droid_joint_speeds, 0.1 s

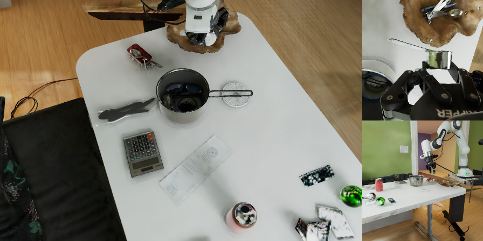R joints -17 20 37 -124 6 132 -18, 476 226 165, -24 20 -95, -50 81 30, 50. Camera 1125 140 823, -46 0 -89, -2 100 1

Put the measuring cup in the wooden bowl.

[0.02, 0.05, 0.08, -0.09, -0.01, -0.17, -0.26, 0.89]
